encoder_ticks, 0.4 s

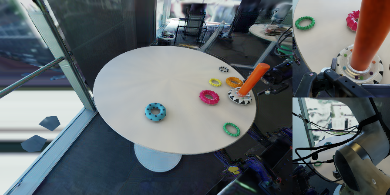R joints -26 24 -19 -130 58 105 24, 410 -161 68, 28 77 -57, 94 -34 0, 88. Camera 279 494 462, 60 -34 -72, -50 -87 0
1749,2325,1832,571,2711,3241,2318,88

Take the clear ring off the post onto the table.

1746,2362,1850,581,2735,3258,2300,88
